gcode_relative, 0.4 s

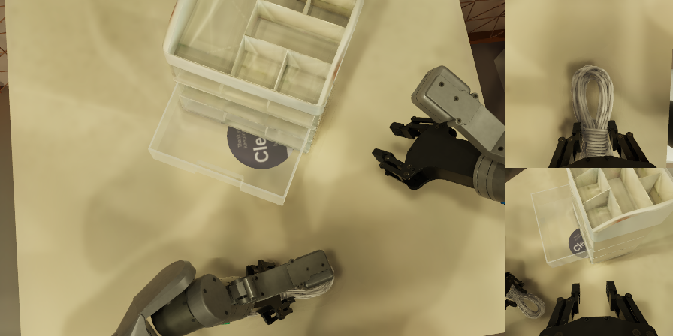R 369 -166 287, 52 48 -71, 68 -73 0, 33. L 236 -13 53, 5 -49 -87, -99 -15 3, 34. Camera 182 45 1048, 24 -5 -97, -19 -98 0

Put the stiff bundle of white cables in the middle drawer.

T1 G91 G1 X0.0 Y0.0 Z0.0 A0.0 B0.0 C0.0 S33.7
T2 G91 G1 X50.5 Y7.9 Z61.2 A0.0 B0.2 C-22.2 S15.3
